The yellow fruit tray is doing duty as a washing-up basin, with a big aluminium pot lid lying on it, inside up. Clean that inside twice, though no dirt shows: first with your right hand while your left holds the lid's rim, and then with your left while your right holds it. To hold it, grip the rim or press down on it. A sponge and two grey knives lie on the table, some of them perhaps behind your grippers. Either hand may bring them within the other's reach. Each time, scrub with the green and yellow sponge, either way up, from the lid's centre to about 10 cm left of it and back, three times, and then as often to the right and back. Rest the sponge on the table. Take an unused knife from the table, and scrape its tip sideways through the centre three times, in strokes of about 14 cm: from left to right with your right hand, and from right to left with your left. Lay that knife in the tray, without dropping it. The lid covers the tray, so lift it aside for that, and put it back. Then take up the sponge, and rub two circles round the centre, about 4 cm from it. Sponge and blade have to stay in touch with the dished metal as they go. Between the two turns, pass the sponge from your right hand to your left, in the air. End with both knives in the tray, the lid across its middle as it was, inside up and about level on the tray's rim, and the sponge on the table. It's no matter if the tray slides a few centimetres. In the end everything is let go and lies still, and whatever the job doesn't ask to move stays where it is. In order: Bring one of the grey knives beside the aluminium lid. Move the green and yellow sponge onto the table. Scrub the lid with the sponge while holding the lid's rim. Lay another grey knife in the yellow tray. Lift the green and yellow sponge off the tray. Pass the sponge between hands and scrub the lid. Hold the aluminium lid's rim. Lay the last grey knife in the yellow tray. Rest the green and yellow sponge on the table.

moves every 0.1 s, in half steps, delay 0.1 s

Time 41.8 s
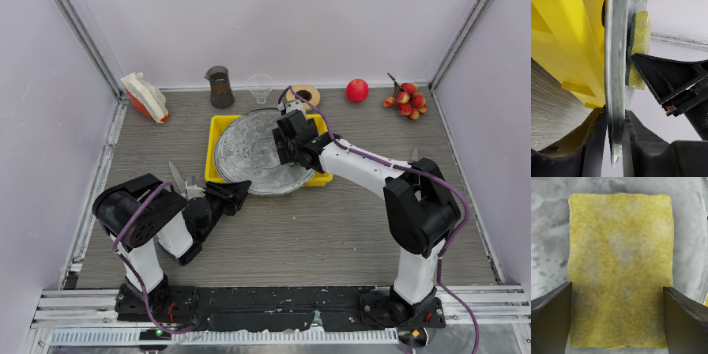C560 R513691385494568573597485521065 L476693359542520588502402521009

R364518488495492541490 L527496486500516500492
R343518490496492545490 L527496486499516498492
R339516489494492545490 L529496486499518498492
R365508492495494541490 L529496486499518498492
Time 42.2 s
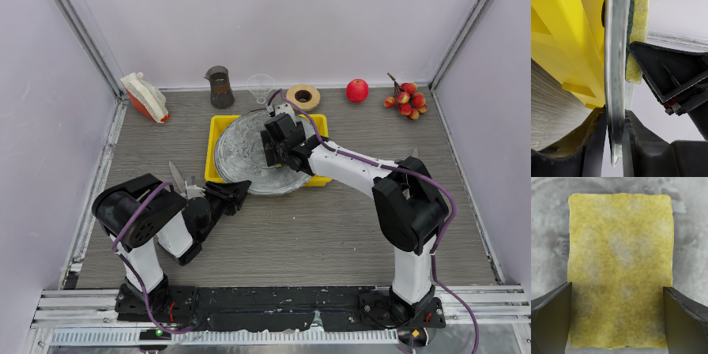C560 R498693384484567573597497524065 L476693359542520588502402521009

R391502495495496535490 L529496486499518498493
R489510499497506503490 L512498497498506501493
R573520502495514474490 L494502508499496502493
R612512500496514464490 L494504508
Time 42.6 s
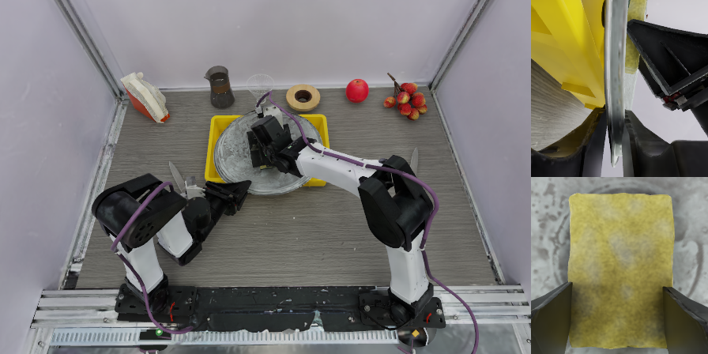C560 R491694384480566572597503525065 L476693359542520588502402521009

R638508495496512455490 L494504508
R659500491495512454490 L494504508
R669496488494512450490 L492504508499494502493
R646500488494512456490 L492504508499494502493
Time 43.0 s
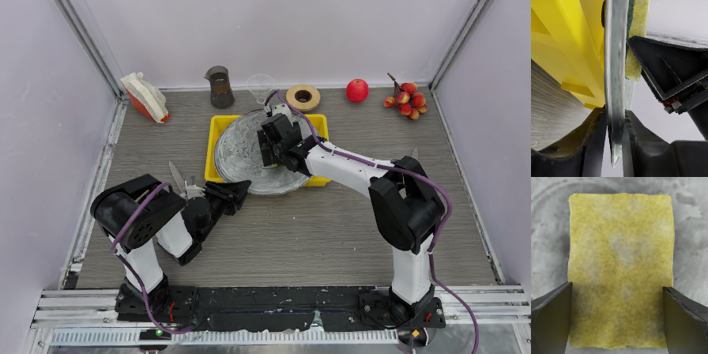C560 R504692385488566574597492523065 L476693359542520588502402521009

R621504487492512463490 L492504508499494502493
R519510486492502494490 L510500497498506501493
R432512488494492522490 L527498486499516498493
R390516487495492535490 L527498486499516498493
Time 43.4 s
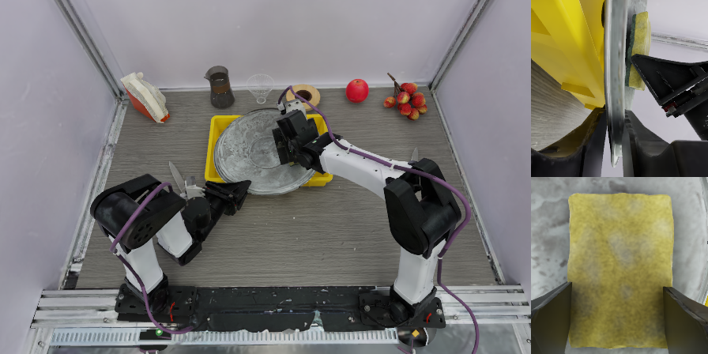C560 R513691385494567574597485521065 L476693359542520588502402521009

R364518488495494541490 L527498486499516498493
R343518490494492545490 L529498486499516498493
R339518489494492545490 L529498486499518498493
R367510492494494539490 L529496486499518498493
